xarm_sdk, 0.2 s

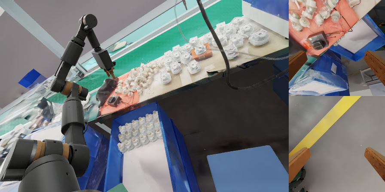R 358 -433 -393, 25 -3 -97, 0 -100 4, 72. L 489 771 202, -29 1 -96, -7 -100 1, 72. Base. Head 53 58. Camera 332 36 511, 24 76 -61, 61 -60 -51
right.set_servo_cartesian([358.0, -432.7, -392.9, 177.9, -14.2, 0.8])
right.set_gripper_position(849)
left.set_servo_cartesian([488.5, 770.8, 202.4, 179.6, 16.9, -4.1])
left.set_gripper_position(849)
base.move(0.0, 0.0, 0.0)
head.move(52.6, 58.4)

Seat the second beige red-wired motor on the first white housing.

right.set_servo_cartesian([357.9, -432.8, -392.9, 177.9, -14.1, 0.8])
left.set_servo_cartesian([499.1, 761.4, 184.8, 181.8, 16.1, -3.7])
